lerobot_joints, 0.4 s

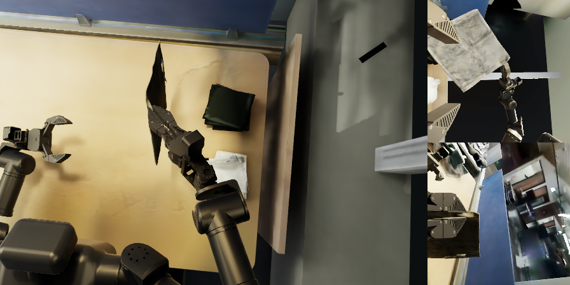R joints -37 -128 34 -138 -130 2 21, 442 -219 453, 68 68 -28, 59 -73 -34, 9. L joints -1 26 -8 -95 46 -9 -78, 370 90 232, 9 -93 37, -100 -10 0, 105. Camera 249 -408 1435, 13 1 -99, 9 -100 0
{"right_j1.pos": -36.9, "right_j2.pos": -127.7, "right_j3.pos": 33.9, "right_j4.pos": -137.9, "right_j5.pos": -130.3, "right_j6.pos": 1.5, "right_j7.pos": 21.3, "right_grip.pos": 8, "left_j1.pos": -0.7, "left_j2.pos": 26.0, "left_j3.pos": -8.0, "left_j4.pos": -94.6, "left_j5.pos": 46.0, "left_j6.pos": -8.7, "left_j7.pos": -77.7, "left_grip.pos": 97}

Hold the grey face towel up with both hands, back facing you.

{"right_j1.pos": -39.8, "right_j2.pos": -130.1, "right_j3.pos": 38.3, "right_j4.pos": -140.5, "right_j5.pos": -112.4, "right_j6.pos": -3.5, "right_j7.pos": 25.2, "right_grip.pos": 0, "left_j1.pos": -0.4, "left_j2.pos": 25.9, "left_j3.pos": -8.1, "left_j4.pos": -94.5, "left_j5.pos": 46.0, "left_j6.pos": -8.9, "left_j7.pos": -77.9, "left_grip.pos": 96}
